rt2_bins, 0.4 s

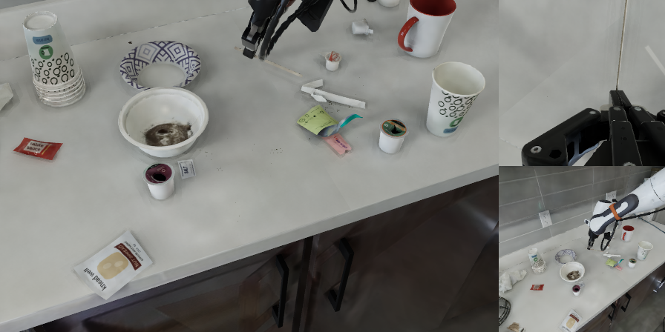R 715 160 73, 16 21 -96, -77 64 1, 2. Camera -111 439 752, 62 -21 -76, -31 -95 1

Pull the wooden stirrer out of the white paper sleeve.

0 137 143 103 102 149 128 254
